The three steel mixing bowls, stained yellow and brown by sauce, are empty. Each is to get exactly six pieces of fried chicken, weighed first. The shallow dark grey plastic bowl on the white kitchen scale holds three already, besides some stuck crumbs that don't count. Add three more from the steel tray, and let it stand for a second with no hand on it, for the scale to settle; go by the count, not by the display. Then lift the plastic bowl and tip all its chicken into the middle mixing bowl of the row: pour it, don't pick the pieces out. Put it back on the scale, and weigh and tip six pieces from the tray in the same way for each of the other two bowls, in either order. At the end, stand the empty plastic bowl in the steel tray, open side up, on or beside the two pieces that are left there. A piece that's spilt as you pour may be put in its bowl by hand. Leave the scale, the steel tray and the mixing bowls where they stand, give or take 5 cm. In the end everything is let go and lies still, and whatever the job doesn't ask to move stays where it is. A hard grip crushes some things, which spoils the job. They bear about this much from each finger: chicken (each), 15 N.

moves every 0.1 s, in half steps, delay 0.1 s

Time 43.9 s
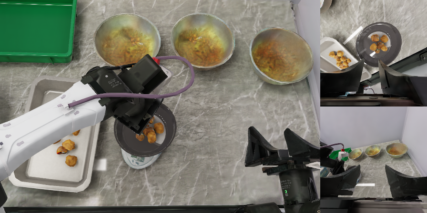C568 R566645300489503599597522510082 L491683310520595523586495450046

R394540567452430468460 L339542424477430517500
R384558564453422472460 L348554427482442513500
R383576557456420479460 L370558437489458509500
R381572551459418485485 L393556452495472504500
R382568553461418488490 L427546470501484502500
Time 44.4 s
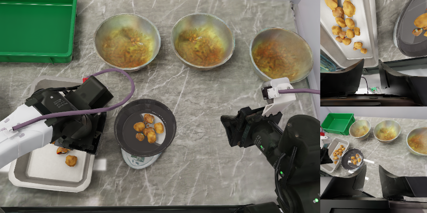C568 R548663313457547577590517540031 L463693295503599514598500482046

R386566555461420491500 L448540479501490502500
R398556550468428496500 L474520494
R410546542473438499500 L486508502
R431522530484454500500 L492500506
R447510521488466502500 L493498504
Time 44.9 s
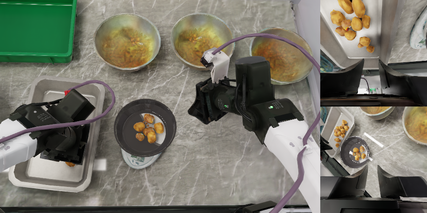C568 R531680325438569539572529564030 L457698292502599514599500485046

R467498504494478502500 L491498502
R480490496498484504500 L490498501
R485486489500488503500 L490500501
R488486489500490503500 L492500499
R487486490500492503500 L496502498
